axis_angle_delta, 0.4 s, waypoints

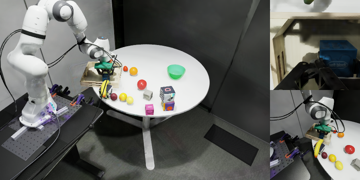R 510 -124 42, -1 0 -100, -41 91 0, 48. Camera -551 -917 1039, 68 34 -65, 46 -89 1

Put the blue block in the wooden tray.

position: -0.1 0.0 0.1; rotation: -0.83 -0.49 0.26 0.5; gripper: 7.2
